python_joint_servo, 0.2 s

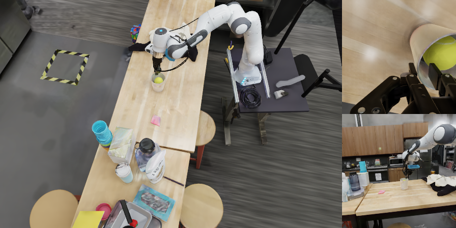R joints -3 21 12 -100 4 129 -8, 679 111 132, 12 14 -98, -24 97 11, 26. Camera 629 1153 1527, -3 -45 -89, -100 3 2
arm.servo_j([-0.060, 0.361, 0.211, -1.738, 0.071, 2.255, -0.146])
arm.gripper.move(0.026)

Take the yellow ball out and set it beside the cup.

arm.servo_j([0.009, 0.373, 0.205, -1.591, -0.033, 2.040, -0.017])
arm.gripper.move(0.046)
